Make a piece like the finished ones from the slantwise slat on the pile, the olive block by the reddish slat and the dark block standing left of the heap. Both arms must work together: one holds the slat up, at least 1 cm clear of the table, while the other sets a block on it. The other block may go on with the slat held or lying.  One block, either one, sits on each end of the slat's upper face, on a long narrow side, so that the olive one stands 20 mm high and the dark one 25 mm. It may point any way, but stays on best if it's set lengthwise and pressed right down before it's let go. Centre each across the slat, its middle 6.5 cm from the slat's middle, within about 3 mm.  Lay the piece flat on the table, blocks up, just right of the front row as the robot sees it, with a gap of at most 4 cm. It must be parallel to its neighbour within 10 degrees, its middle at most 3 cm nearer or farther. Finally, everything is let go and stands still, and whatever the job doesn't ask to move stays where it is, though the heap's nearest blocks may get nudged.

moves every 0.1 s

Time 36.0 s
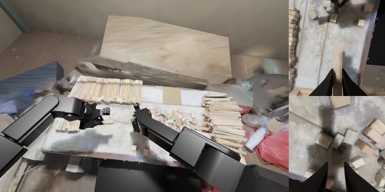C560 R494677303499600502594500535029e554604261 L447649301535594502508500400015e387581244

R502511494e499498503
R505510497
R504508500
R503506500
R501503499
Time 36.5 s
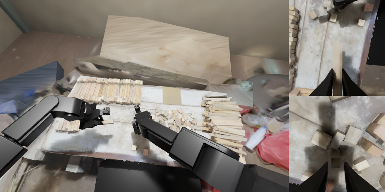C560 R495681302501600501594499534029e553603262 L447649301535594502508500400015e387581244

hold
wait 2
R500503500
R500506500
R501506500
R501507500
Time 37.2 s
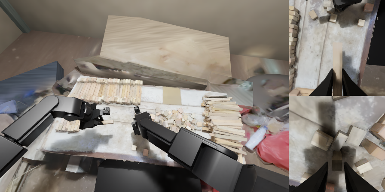C560 R495683301500600501594499535029e552603262 L447649301535594502508500400015e387581244

R501507501
R501506501
R501502501
R502500502
R501499502
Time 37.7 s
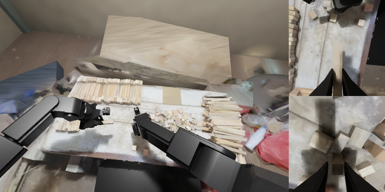C560 R495685301501600501594499535029e551603262 L447649301535594502508500400015e387581244

R501499502
R501499502
R501499502
hold
hold
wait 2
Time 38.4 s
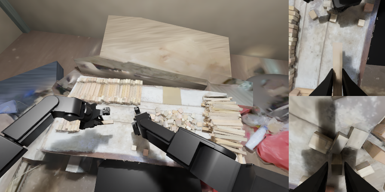C560 R495685302500600501594499534029e551603262 L447649301535594502508500400015e387581244

R500500500500500500472
R500500500500500500472
R500500500500500500485
R500500500500500500485
R500500500500500500485
R500489500
R500478500
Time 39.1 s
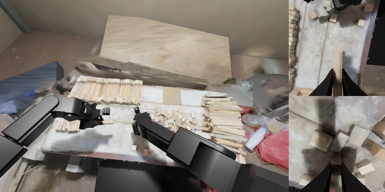C560 R494683301500600499594500534016e552603262 L447649301535594502508500400015e387581244

R498470502502498503490
R502471502503497503490
R505475501508493509490
R500476499511487516490
R502478493512485519490
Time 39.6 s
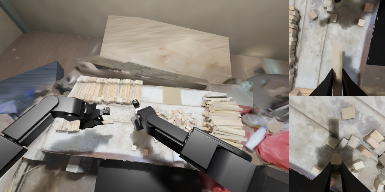C560 R492669305483598511588511546016e563603260 L447649301535594502508500400015e387581244

R502480491513485521490
R502479491513484522490
R504478495513485521490
R505478496513485521490 L502500500
R505480495513485521490 L504500500
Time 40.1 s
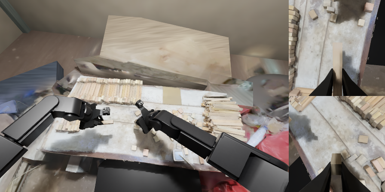C560 R488656305440576523562527574016e582600256 L447649301534594502508500400015e387581244

R506481495513485520490 L507499500
R507482497513485519490 L509499500
R507482501513485518490 L511499499
R509485503513486517490 L512499499
R508489499513485517490 L515499499
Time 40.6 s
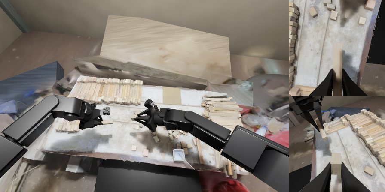C560 R486642305409538518528523593016e591594260 L447649301532595502509499400015e388581245

R507490497513484517490 L517498499
R507490499512485517490 L518498498
R507489501512485517490 L518498499
R500493500511487514490 L517498499
R491496498509489512490 L517498499
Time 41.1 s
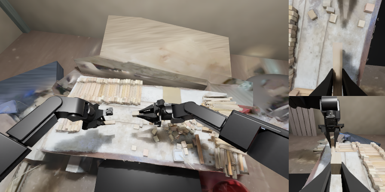C560 R488633306400503499499502600016e589590271 L449649301532595502509499400015e389583245

R477502493504492507490 L517498499
R471511492500496501490 L518498499
R470514492 L518497499
R470515491 L517497500501501499490
R477513493 L517497500
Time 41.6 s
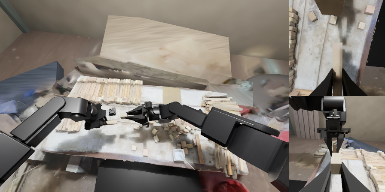C560 R474635304400498494494500600016e577592276 L452649301531595502509500400015e390584245

R483510493 L518497499
R493508494 L515498499500502497490
R498506495 L512498499
R500504495 L510498500
R500504494 L510498500
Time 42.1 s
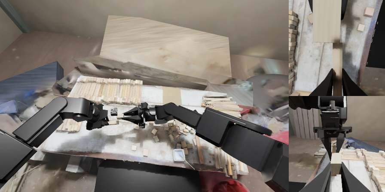C560 R471637304400498494494501600016e573592276 L454649301532595502508500400015e391584245

R500503494 L510498500
R500503494 L508498501
R500502496 L504497501
R500501497 L502498501
hold
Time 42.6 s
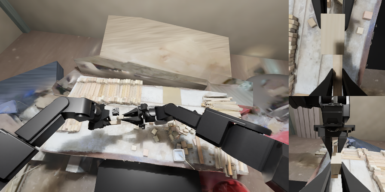C560 R471637303400499493493500600016e573592276 L456649301533594502508499400015e392585246

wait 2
R497504498
R493508497
R490510497
R490509496
R494508498
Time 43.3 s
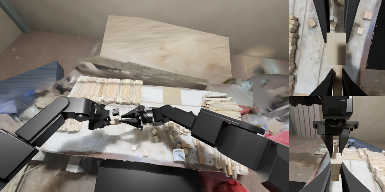C560 R468640302400499492492500600016e569593277 L456649301533594502508499400015e392585246

R497508498
R498509498
R497508498
R497508499
R498508499
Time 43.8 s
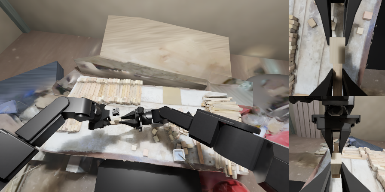C560 R468643302400499492492500600016e567593277 L456649301533594502508500400015e392585246

R499506499
R499504500
R499502500
R499502500
R499501500
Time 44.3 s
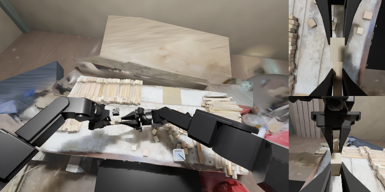C560 R468644302400499493493500600016e566593277 L456649301533594502508499400015e392585246

hold
R499501500500500500529
R499501500500500500529
R499501500500500500525
R500499500500500500506
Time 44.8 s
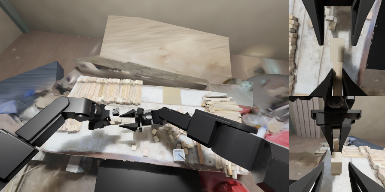C560 R468645302400499493493500600044e566593277 L456649301533594502508499400015e392585246

hold
R500498500
hold
R508497501
R516496502
R529494503500501499500
R541496505499503498500
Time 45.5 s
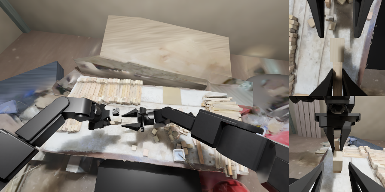C560 R473643302400500492492500600044e571593276 L456649301533594502508499400015e392585246

R546499501494507493500
R545502497490512488500
R545503487487515486500
R545506484485517484500
R543502485485517484500 L504500503500494500490
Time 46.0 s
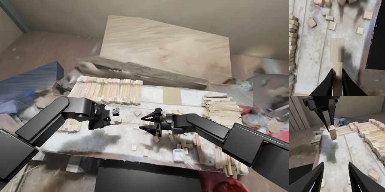C560 R494649300405529513519521596044e594593260 L456649301533594503509500400015e392586245

R542501486486517484500 L508501506500488500490
R542501486486517483500 L512502505499486499490
R542502485485517483500 L511505501499485499490
R541501485486517483500 L510505501499485499490
R541501486486517483500 L510504501499486499490
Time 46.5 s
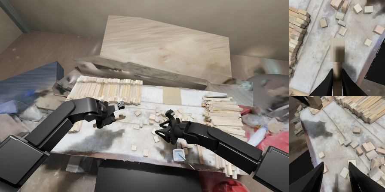C560 R514654295429564527558532575044e607591243 L461650305531594511534500406015e398591242

R541501486485517484500 L510504503499486499490
R542502487485517483500 L509504503499486500490
R542502487486517482500 L509505502499486500490
R541503487486517482500 L510505502500485499490
R541504486485516482500 L510505502499485499490
